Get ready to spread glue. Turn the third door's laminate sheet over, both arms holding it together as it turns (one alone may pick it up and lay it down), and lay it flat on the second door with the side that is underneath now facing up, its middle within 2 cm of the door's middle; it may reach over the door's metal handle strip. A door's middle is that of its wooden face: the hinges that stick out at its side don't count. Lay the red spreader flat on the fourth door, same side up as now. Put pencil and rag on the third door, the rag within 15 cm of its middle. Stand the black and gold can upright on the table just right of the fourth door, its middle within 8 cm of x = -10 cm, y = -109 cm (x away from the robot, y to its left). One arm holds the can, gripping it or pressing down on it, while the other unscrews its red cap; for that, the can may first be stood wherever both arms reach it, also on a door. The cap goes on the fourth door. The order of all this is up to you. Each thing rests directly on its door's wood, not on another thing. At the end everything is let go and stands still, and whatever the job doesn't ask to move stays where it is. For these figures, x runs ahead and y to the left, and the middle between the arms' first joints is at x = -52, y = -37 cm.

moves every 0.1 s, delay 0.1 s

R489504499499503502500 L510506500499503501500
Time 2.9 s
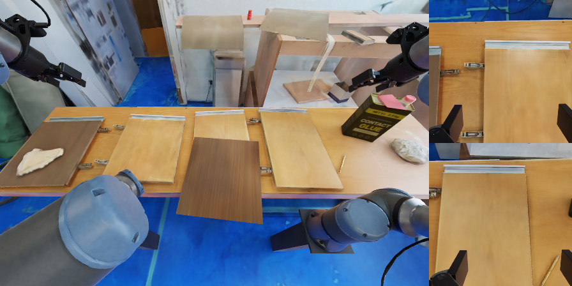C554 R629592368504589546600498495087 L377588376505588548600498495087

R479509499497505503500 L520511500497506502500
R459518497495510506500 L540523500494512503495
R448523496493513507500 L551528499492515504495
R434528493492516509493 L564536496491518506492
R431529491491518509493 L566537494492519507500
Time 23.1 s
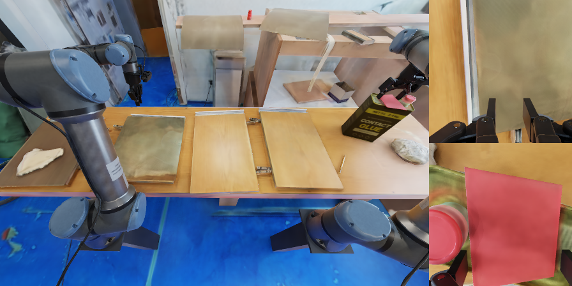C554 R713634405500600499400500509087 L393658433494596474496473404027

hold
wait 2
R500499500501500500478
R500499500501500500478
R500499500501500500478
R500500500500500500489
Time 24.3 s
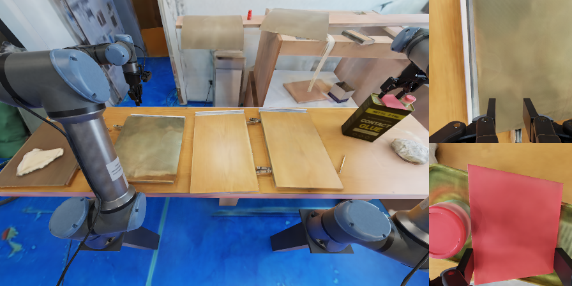C554 R713633406501600501400501509077 L393658433494596474496473404027

R495494500
R491488500
R484471497
R482458495
R461466482
R443483470
R428502460
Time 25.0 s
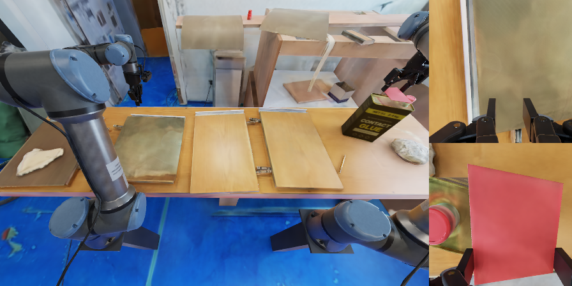C554 R703621402501600500400500509077 L393658433494596474496473404027

R430505461
R431516462
R432520463
R433529464
R434532465500500501490
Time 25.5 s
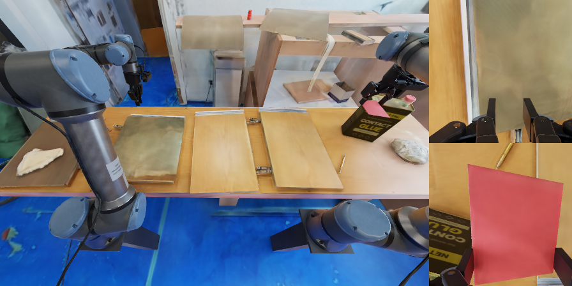C554 R671627385501600500400500509077 L393658433494596474496473404027

R436537467
R437539468
R438541468500500501490
R438542468
R438542468
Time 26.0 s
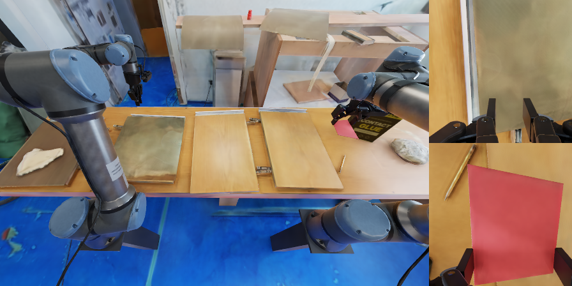C554 R640646370499600500400499509077 L393658433494596474496473404027

R437542469500500501490
R438542469
R439543469500500502490
R446546472
R453549476
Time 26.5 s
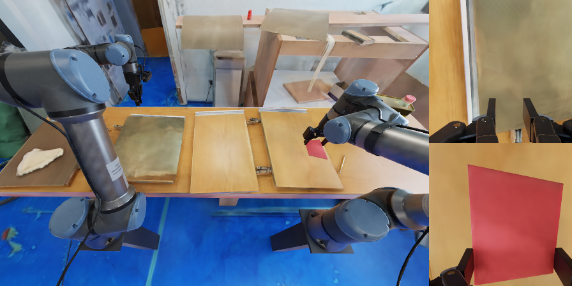C554 R612666356497600500400497509077 L393658433494596474496473404027

R471550486
R485549493
R497538499
R498529499
R499516499
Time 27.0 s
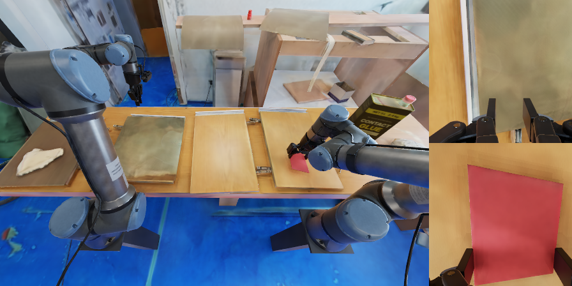C554 R605684353497600500400497509077 L393658433494596474496473404027

R500511499
R500504500
hold
hold
hold
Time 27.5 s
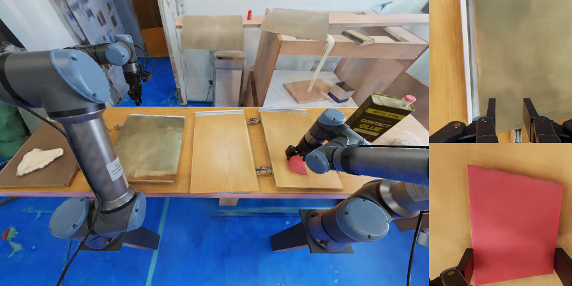C554 R604688353497600500400497509077 L393658433494596474496473404027

R500500500500500500514
R500499500500500500510
R501488500500500500510
R501476500500500500505
R508454504501501500500
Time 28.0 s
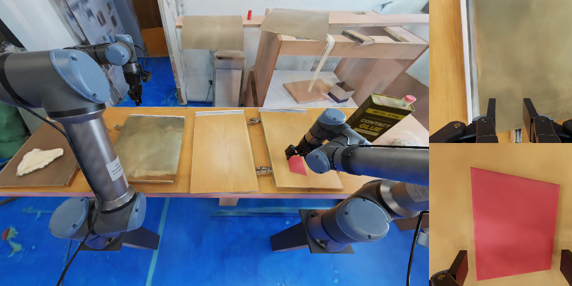C554 R605686353497600500400497509087 L393658433494596474496473404027

R516442506
R534438513501504500500
R547443517500505500500
R558450522500507500492
R561452523500507500492
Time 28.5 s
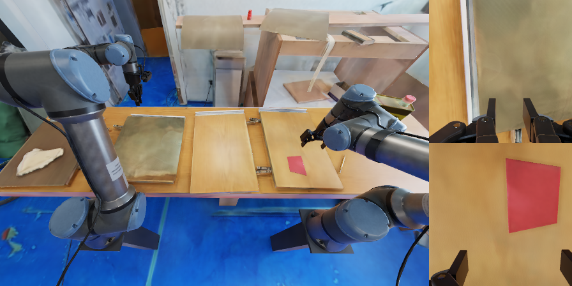C554 R620659358498600501401497514087 L393658433494596474496473404027

R562455523500508499488
R562455523499508499495
R562455523499507499492
R563455524500507500500
R563456524500507499493
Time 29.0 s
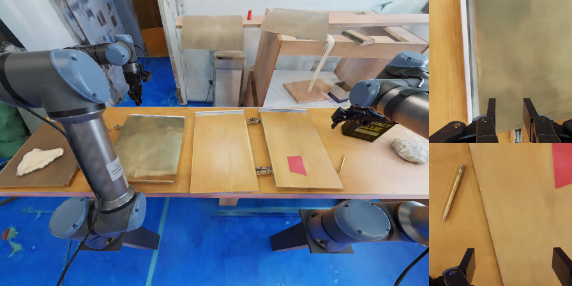C554 R649639368499600500403499526071 L393658433494596474496473404027

R563457524500507499500
R565461524500506499494
R567464524500506500500
R570470525500505500495
R571474526499504500500
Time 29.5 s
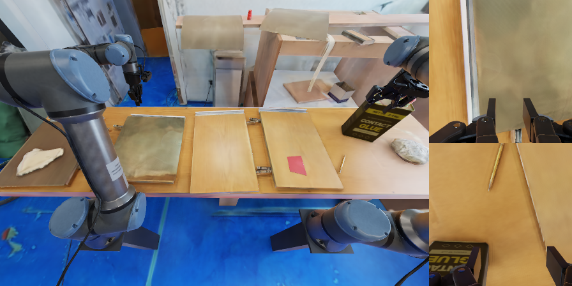C554 R675623377500600501406499535065 L393658433494596474496473404027

R573481527500503500500
R574486528
R572492527
R568496525500501500500
R557499521
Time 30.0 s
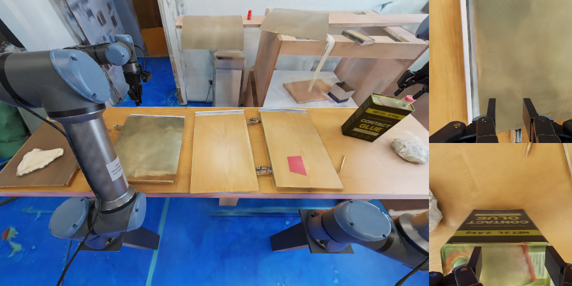C554 R711616389500600500408500538063 L393658433494596474496473404027

R549500518
R534500513
R525500509
R512500504
R506501502
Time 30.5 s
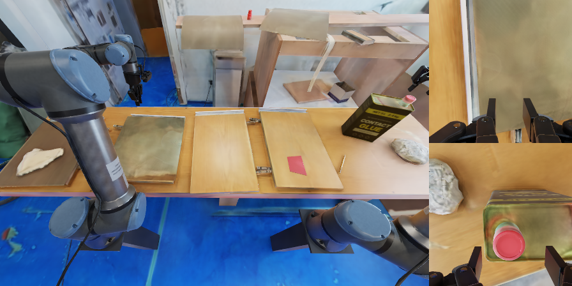C554 R726616394500600501408500539063 L393658433494596474496473404027

R500501500
hold
hold
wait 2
R500508500
R500517500
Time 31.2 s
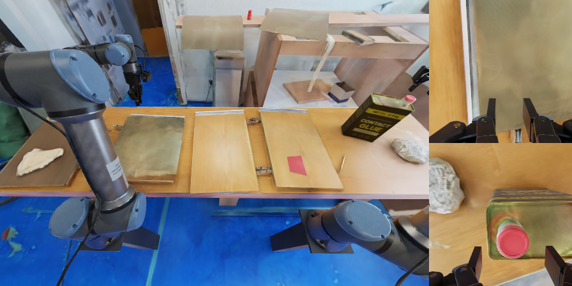C554 R727616395500600500408500539063 L393658433494596474496473404027

R500525500
R499527500
R499523500
R499520500
R500509500500500500460
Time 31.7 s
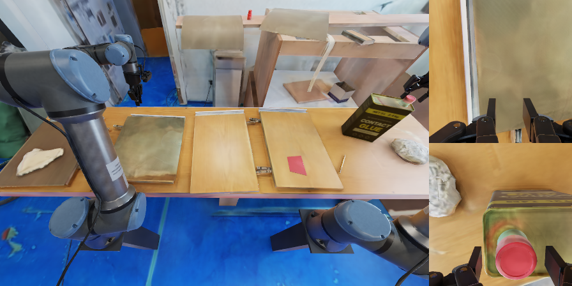C554 R727626395500600500408500539063 L393658433494596474496473404027

R500505500499500500460
R500501500499500500460
R500501501500500500460
R500501500500500500461
R500501500500500500461
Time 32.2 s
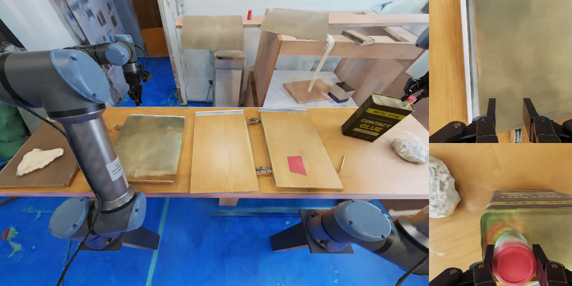C554 R727628395500600500408500539039 L393658433494596474496473404027

R500501499500501500461
hold
hold
hold
hold
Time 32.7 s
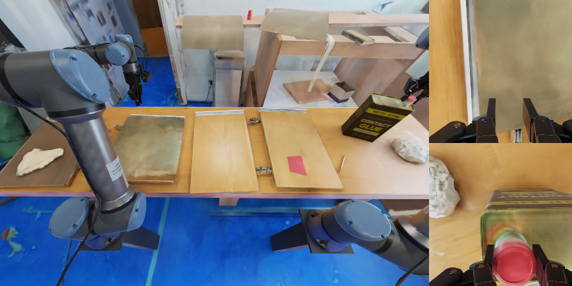C554 R727628395500600501408500539039 L393658433494596474496473404027

R500499500 L511496497501499498500
R500498500 L522492494502498496500
R500495500 L543484488504495493500
R501491500 L554479485506494491500
R501486500 L567474481507492489494
R501482501 L571472480507492488494
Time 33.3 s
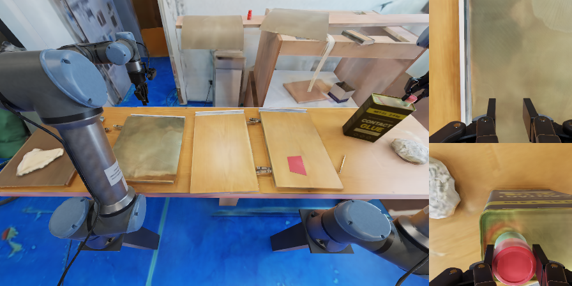C554 R727626395500600500408500540039 L410652427506598479501479402027

R498475501500499500490 L574471479507492488493
R495469502 L573471479507492487500
R481470505500495500490 L573471479507492487500
R469472509501492500490 L574470479507492487500
R452482512501488500490 L574471479507492488495
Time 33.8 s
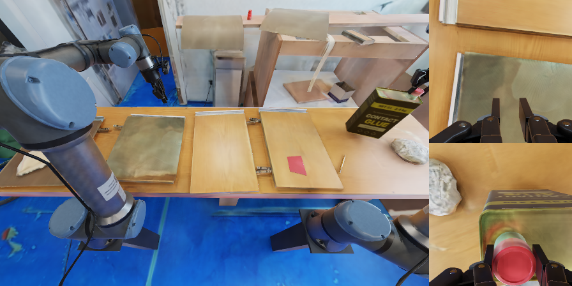C554 R723617395499600499407500537039 L440641418526596489509487401020

R445491513501487500490 L573471479507492488495
R435497515501485500490 L573471479507491487493
R434496516502484500490 L573471478507492487500
R430496516501483501490 L574471478507492487495
R431497516501483501490 L574471478507492488500
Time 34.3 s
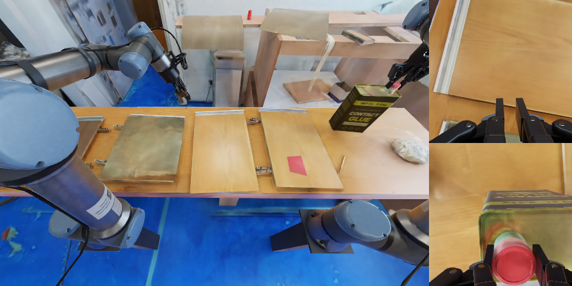C554 R697614402499600500401499515039 L472629408545589504520494402013

R430497517501483501490 L573471478507491487495
R430497516501483501490 L572471478507492487500
R430496517501483501490 L572472479507492488500
R430497516501483501490 L572472481506492488500
R431498516501483501490 L571476483506492489500
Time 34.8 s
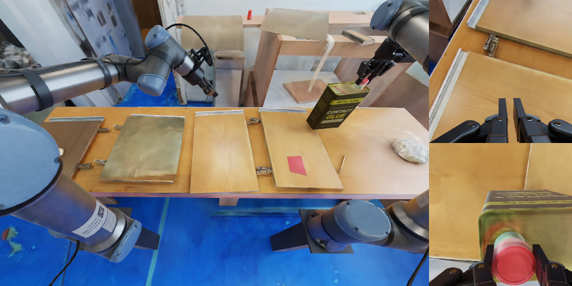C554 R666614410498600500401498489039 L505616398560578519532499405008

R430497516501483501490 L570478486505493489500
R432497516501484501490 L570480489506494490494
R432497515501484500490 L569482493505494490494
R439499514501486500490 L568486497505495492493
R443501514501487500490 L567488501504495492500
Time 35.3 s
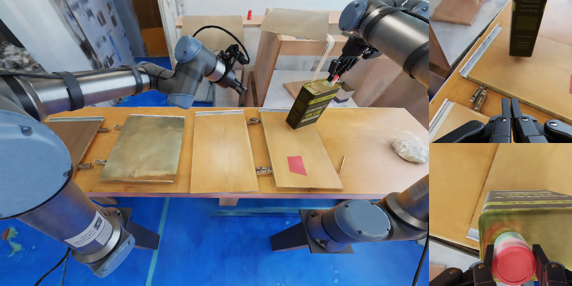C554 R636613418497600500407497464039 L536607392569565532542500409002

R455506512501491501490 L565493507503496494500
R460509510501493501490 L563497511502496495500
R472512507501497501490 L559503518502498497499
R478513506 L555507522
R494511506 L552511527
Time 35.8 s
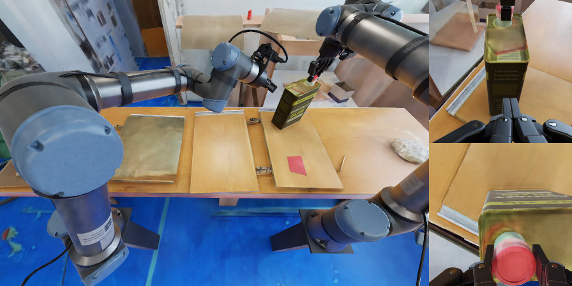C554 R618617422496600500412497453039 L564605396572558538547500412001

R504509508 L552512528
R512506508 L550514528
R513505508 L548515527
R511502508 L542518523
R509502507 L538521521
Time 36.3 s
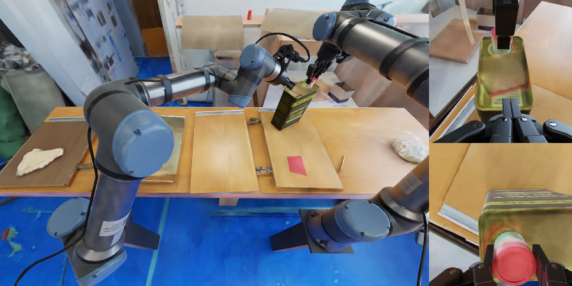C554 R621621425496600500412496454039 L587611408572558538547500412001

R506502506 L531524517
R504502504 L529524516
R502501502 L522520512
R500501501 L518515509
L508508504
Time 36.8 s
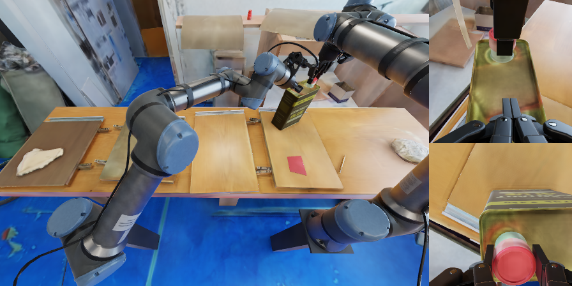C554 R623622427496600500412497453039 L600621415572558538547500412001

L504504501
hold
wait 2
L500500500
L500501500
L500502500
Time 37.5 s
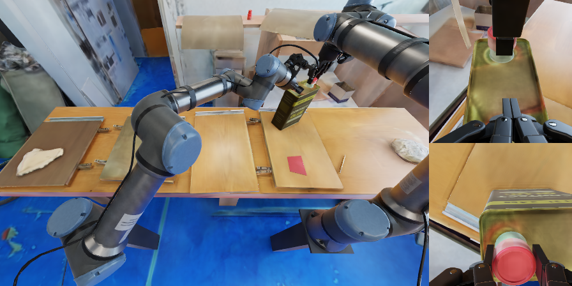C554 R623622427496600501412497453039 L601622416572558538547500412001

L500504500
L500504500
L500505500
L500504499
L500505499
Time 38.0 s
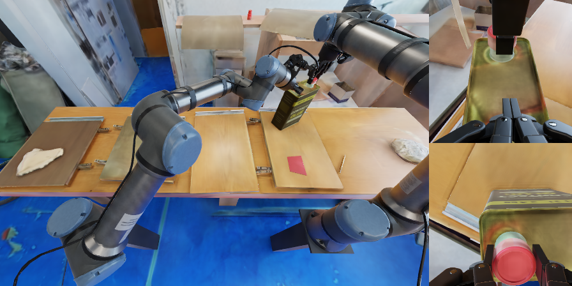C554 R623622427496600501412497453039 L602623416572557538547500412001

L500505499
L500500500
hold
L500499500
hold
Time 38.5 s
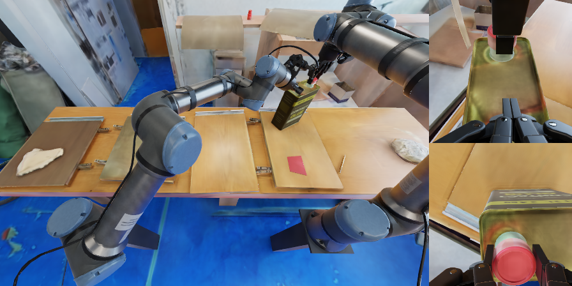C554 R623622427496600501412497454039 L602623416572558538547500412001

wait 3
L500502500
L500505500
R500500500500491500490 L500504500
R500500500501483500490 L500504500
R500500500501465500490 L500504500
R500500500502454500490 L500504500
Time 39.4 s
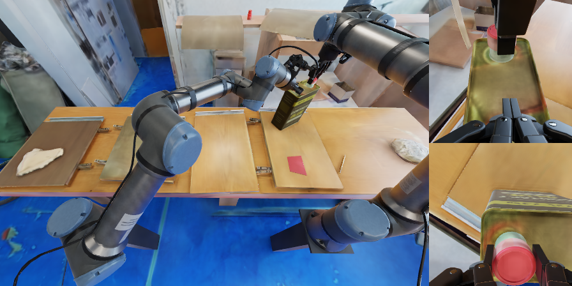C554 R623622427496600501419497442039 L602623416572557539547500412001

R500499499502441499490 L500504500
R500499500503437500490 L500504500
R500499500503435499490 L500504500
R499499500502434500490 L500504500
R499498500502436500490 L500504500
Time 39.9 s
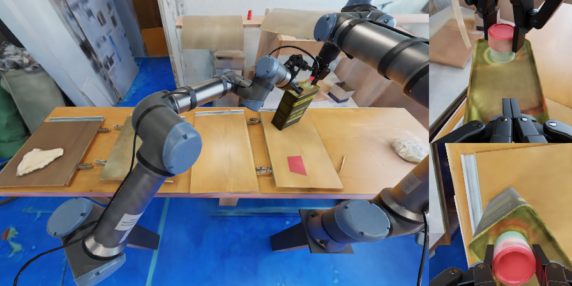C554 R623622427496600501507501400039 L602623416572557539547500412001

R499497500502437500490 L500504500
R500496499502441500490 L500504500
R500496499502443500490 L500504500
R500497499502449500490 L499503500
R499497500502454500490 L499503500
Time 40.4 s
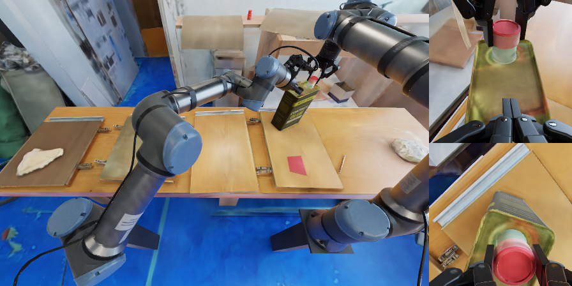C554 R623621427496600500580503439039 L602623416572557539547500412001

R499498500502466500490 L499503500
R499498500501475500490 L499503500
R499499500500488500490 L499503500
R500499500500494500490 L499503500
L499503500
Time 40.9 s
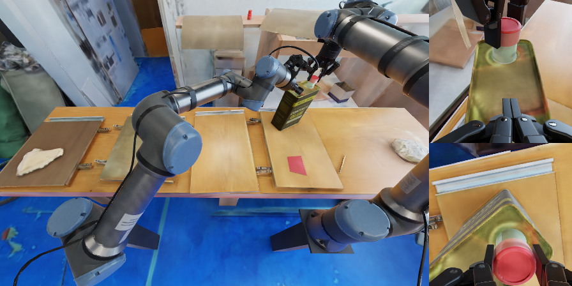C554 R623620427496600501598504479039 L602623416573557539547500412001

L499503500
L499503500
L499503500
L499503500
L499503500
R500492500 L499503500
R500484500 L499503500
R502476493 L495492497
R504473487 L490481495
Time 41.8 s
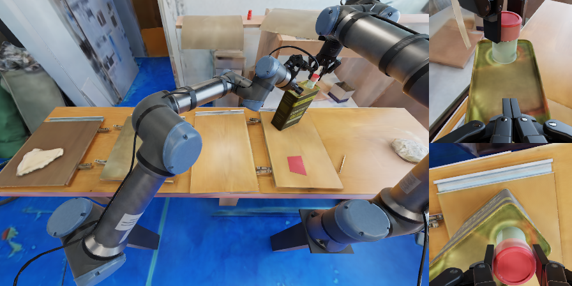C554 R623617427496600500598504479039 L602623416572557538547500412001

R508482469 L473468488
R511492456 L460460483
R513503443 L440467476
R514504442 L431475473
R514513443 L423483471
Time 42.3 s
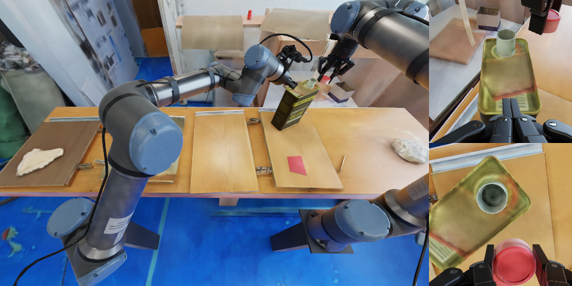C554 R627613407496600500598504480039 L582612408572558538547500412001

R513521445 L424482472
R511533451 L423484472
R510538456 L423485473501499499499
R509546463 L422488473500497500499
R509549466 L422489475499496501499
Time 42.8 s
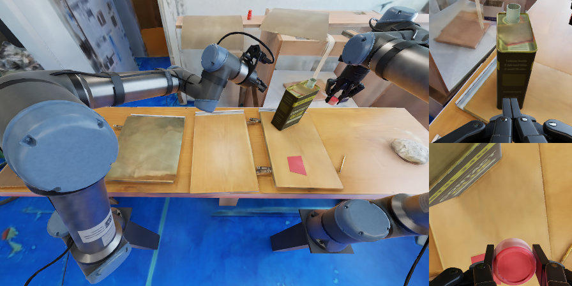C554 R631625387496600501598504480039 L551607398572558539548500412001

R507553471 L421492476498495502499
R507554474 L421494477498494502499
R506555476 L420496477498493503499
R507555475 L420496477498493503499
R506554476 L420498479497492504499
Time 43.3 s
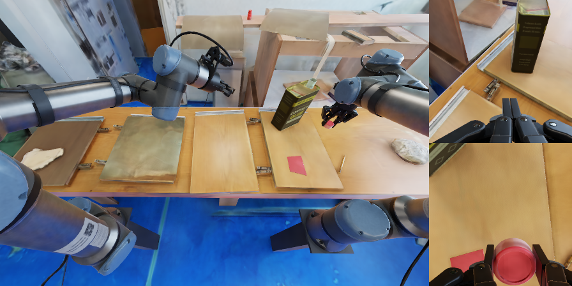C554 R634649375496600501598504480039 L515605388566562543555499417001

R506554477 L420500479497491504499
R504552482 L420501480496490504499
R503552485 L420502480496490504499
R501546492 L420503481496490504499
R501542495 L420504481496490505499
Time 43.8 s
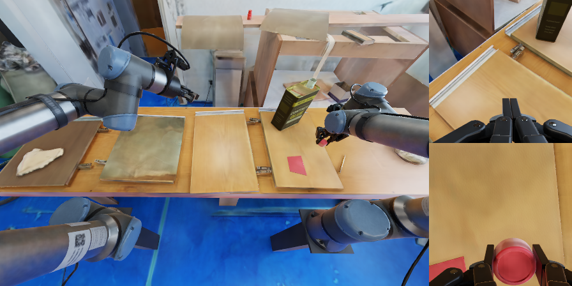C554 R635674366496600501598504480039 L475606380554569548568498427001

R500533499 L422504482496490505499
R500529499 L426503482496490504499
R499519500 L437502485497491503499
R499514499 L447502487498493503499
R500508500 L463502491499495502499
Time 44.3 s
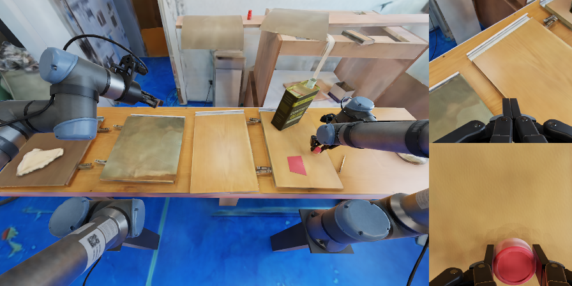C554 R635685365496600501598504480039 L446607374543575551577499437001

R500506499 L473502493499497502499
R501503500 L488500496
L495499498
L500498500
hold
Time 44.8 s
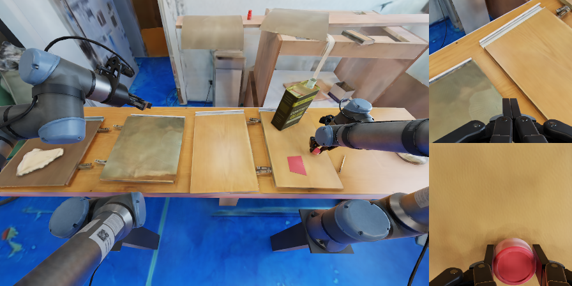C554 R635687365496600501598504480039 L437608372539577551580499440001

hold
R500500500500501500518
R500500500500501500518
R500490500500500500518
R500480500500500500514
R504461498500501500500
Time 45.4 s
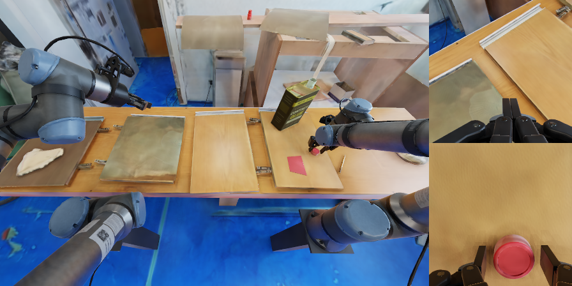C554 R635685365496600500598504479056 L437608372539577551580500440001

R508451497500504500500
R530458488500512499491
R548474479500519498491
R564494472499525498483
R563502472499525498491
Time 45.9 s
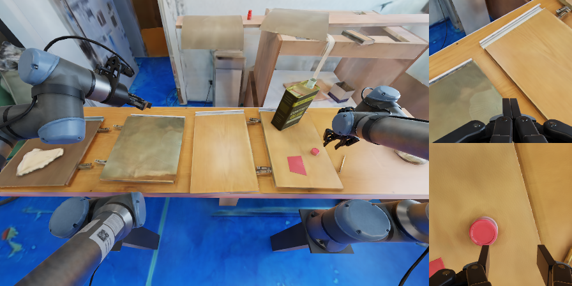C554 R647670360497600501593503464048 L437608372539577551580500440001

R555518476499522498487
R546527480500518498494
R528536487500511499494
R516536492500507500500
R504530497
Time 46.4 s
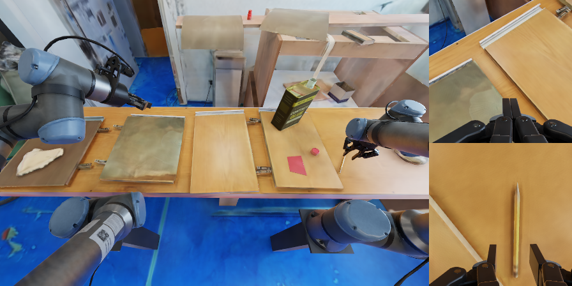C554 R668681351500600501579501439034 L437608372539577551580500440001

R501523498
R499512499
R499506499
hold
hold
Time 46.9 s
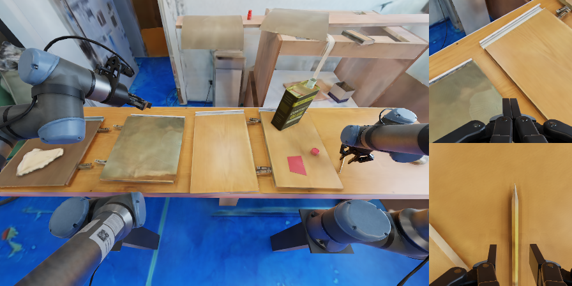C554 R668686350500600501579501438034 L437608372539577551580500440001

R502506500
R506512501
R506515502
R504514501
R501508501
R500504499
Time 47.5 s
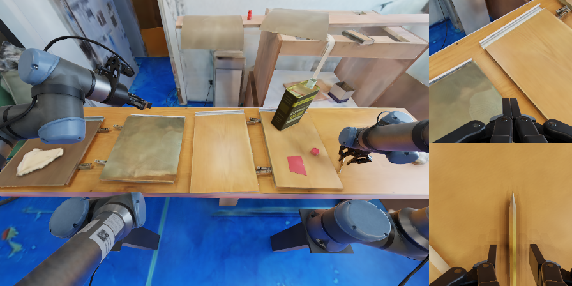C554 R670691351500600501578501438034 L437608372539577551580500440001

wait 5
R500501500
hold
R500502500
R500502500
R500503500
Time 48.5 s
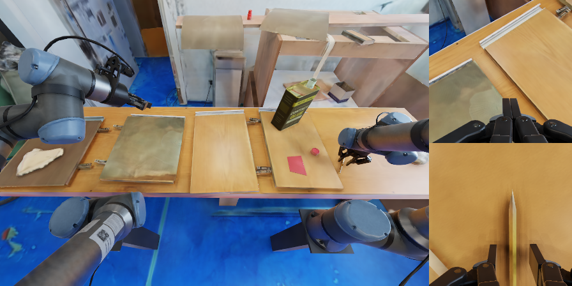C554 R670692351500600501578501438034 L437608372539577551580500440001

R500503500
R500503500
R500502500
R500502500
R500502500
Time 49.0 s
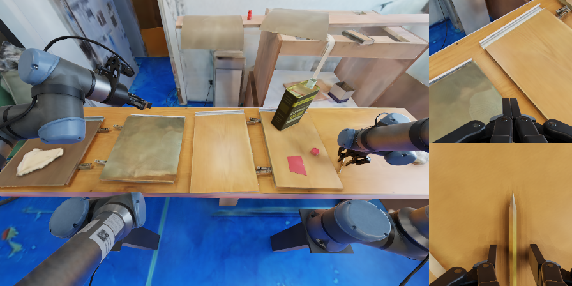C554 R670693351500600501578501438034 L437608372539577551580500440001

R500503500
R500503500
R500500500
R500500500
R499498498
